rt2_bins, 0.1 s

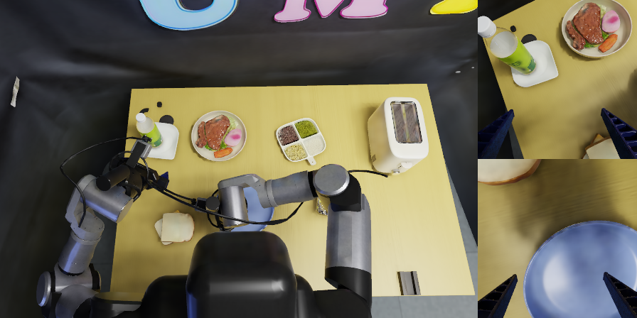R 299 14 78, 9 15 -98, 97 -24 5, 98. L 427 242 228, 59 -19 -79, -43 -90 -10, 103. Camera 62 -29 1247, 35 0 -94, -3 -100 -1

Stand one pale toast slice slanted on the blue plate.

0 124 140 127 136 129 134 9 128 128 128 128 128 128 0
